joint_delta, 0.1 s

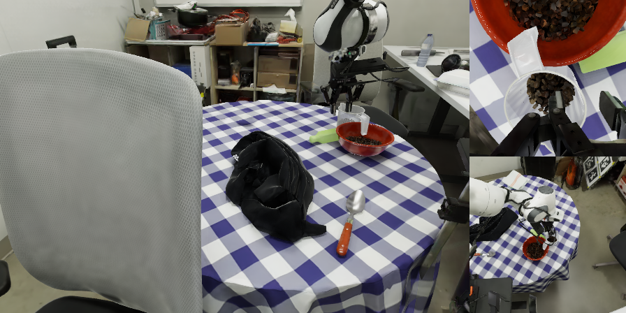R joints -31 63 -20 -79 17 136 9, 460 -525 82, -12 -3 -99, 88 45 -12, 42. Camera 401 402 439, 37 -77 -52, -90 -43 -1

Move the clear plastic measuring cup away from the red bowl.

R494506505504507520496460
